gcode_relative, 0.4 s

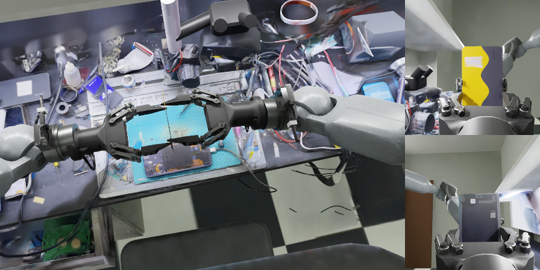R 403 8 225, -2 98 21, 100 2 1, 75. L 403 16 204, 0 -100 9, -100 1 1, 75. Camera 114 -9 958, 32 -6 -94, -17 -98 0

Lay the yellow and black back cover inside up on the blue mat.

T1 G91 G1 X1.0 Y-1.1 Z-0.3 A0.0 B0.0 C0.0 S67.3
T2 G91 G1 X1.3 Y5.4 Z-0.9 A0.1 B-0.1 C0.1 S89.3
